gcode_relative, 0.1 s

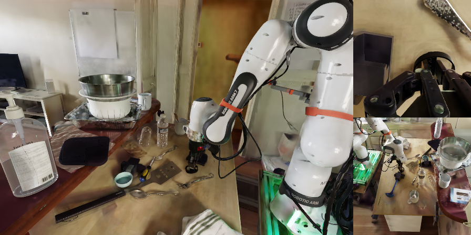R 407 -22 16, 2 0 -100, -5 100 0, 13. Camera 239 621 544, 36 -85 -38, -91 -41 6

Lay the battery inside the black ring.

G91 G1 X0.5 Y0.4 Z-0.1 A0.0 B0.0 C0.0 S0.4
